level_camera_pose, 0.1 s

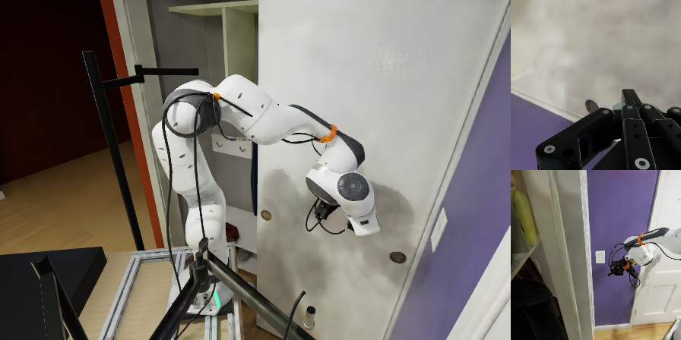R 364 535 711, 40 70 58, 51 -70 49, 0. Camera 747, 0 44 90, 100 0 0
R591634428540570558551430549000

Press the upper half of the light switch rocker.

R599633422559562551552422535000
